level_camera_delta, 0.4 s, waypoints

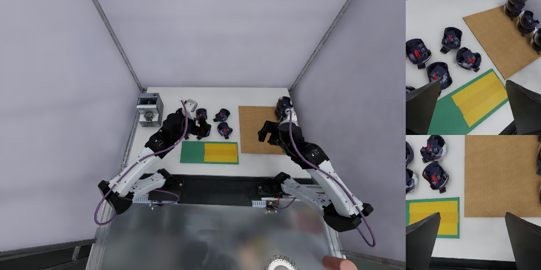R 293 704 379, -7 54 84, 98 21 -6, 88. L -29 665 426, 62 28 73, 78 -25 -57, 88. Camera 966, -3 88 47, 100 3 0

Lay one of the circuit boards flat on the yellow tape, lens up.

L523532543499487508494
